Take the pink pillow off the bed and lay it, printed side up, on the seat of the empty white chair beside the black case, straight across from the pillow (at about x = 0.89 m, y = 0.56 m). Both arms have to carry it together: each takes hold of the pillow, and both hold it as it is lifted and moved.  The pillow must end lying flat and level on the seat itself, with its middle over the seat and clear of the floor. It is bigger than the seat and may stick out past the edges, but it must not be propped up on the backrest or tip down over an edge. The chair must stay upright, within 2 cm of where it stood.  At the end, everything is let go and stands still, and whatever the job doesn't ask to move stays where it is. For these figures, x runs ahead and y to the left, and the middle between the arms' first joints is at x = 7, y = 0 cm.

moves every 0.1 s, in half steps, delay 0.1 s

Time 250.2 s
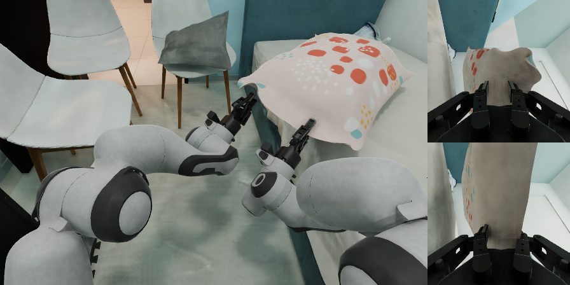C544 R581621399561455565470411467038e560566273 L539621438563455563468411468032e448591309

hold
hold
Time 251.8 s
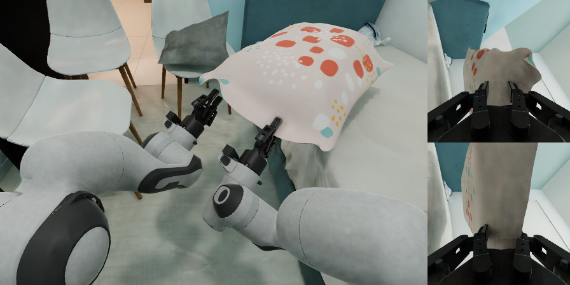C544 R546608384557454568470411465039e560565259 L502608421559455567470411467032e441571281

R397480456501494502490 L387480445502492499490
R401488460501492502490 L389488446500490500490
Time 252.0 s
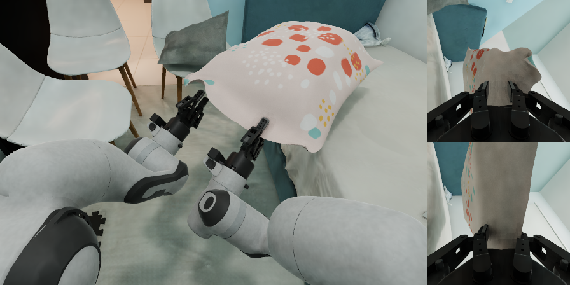C544 R537606380555454570471411465039e560565258 L493606416559455567470411466032e441569275

R403494463499492503490 L390492448500490500490
R407498466498490501490 L393498449500490500490
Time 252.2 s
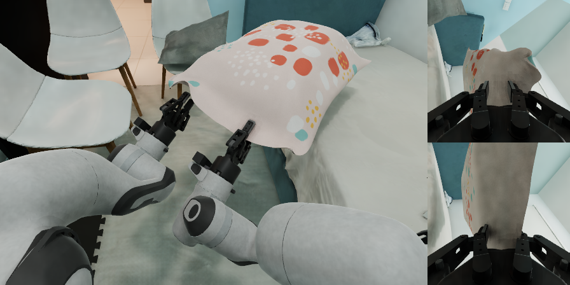C544 R525604375553454572473411463039e558565258 L479604409555455570472411464032e442567265

R410500467500490500490 L395500448500490500490
R412500472500488500490 L396502449500488500490
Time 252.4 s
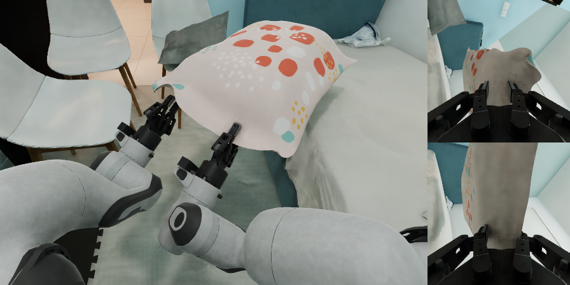C544 R517604373551455573474411463039e556565259 L471604405553455572473411464032e442566261

R414500476500486500490 L398500450500486500490
R419500480498484501490 L401500451500484500490
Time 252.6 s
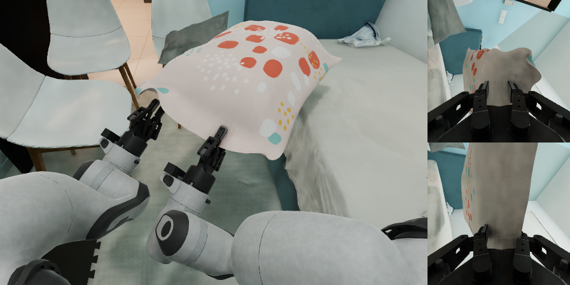C544 R506604369546454576476411461039e554566260 L457604399549455575475411462032e444565254

R420498482500484500490 L404500452502484499490
R420500486500484500490 L405500454502482499490
